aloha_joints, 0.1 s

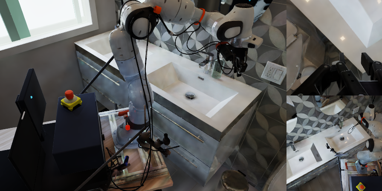R joints -4 -16 3 -128 0 125 10, -12 -521 226, -3 -21 -98, 98 -18 1, 35. Camera -777 182 802, 76 -20 -62, -25 -97 0
[-0.075, -0.284, 0.046, -2.240, -0.009, 2.185, 0.176, 0.40]

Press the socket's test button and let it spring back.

[-0.055, -0.173, 0.032, -2.250, 0.030, 2.503, 0.048, 0.00]
